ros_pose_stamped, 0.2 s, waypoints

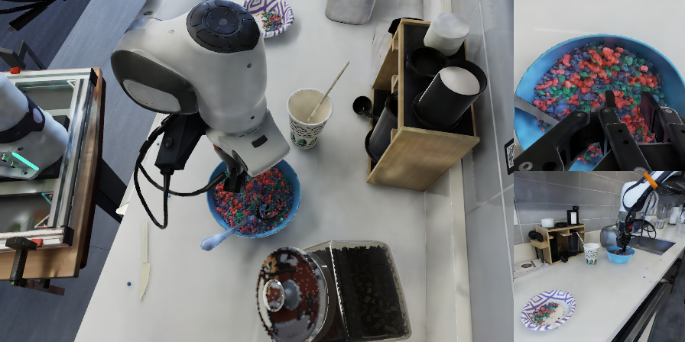R 494 -191 75, 0 0 -100, 22 97 0, 31. Camera 512 -469 651, 2 45 -90, 100 -7 -1
pose: {position: {x: 0.4938, y: -0.1913, z: 0.0755}, orientation: {x: 0.112, y: 0.994, z: 0.000, w: 0.001}}
gripper: {position: 0.0305}

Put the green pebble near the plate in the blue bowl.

pose: {position: {x: 0.4910, y: -0.1890, z: 0.0789}, orientation: {x: 0.110, y: 0.994, z: -0.001, w: 0.001}}
gripper: {position: 0.0300}
